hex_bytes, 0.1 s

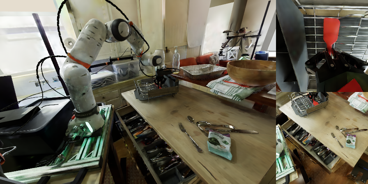R 173 425 962, -1 100 -2, -99 -2 -17, 18. Camera 500, -5 43 90, 99 11 0

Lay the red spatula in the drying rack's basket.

8028017FC8008008008D3
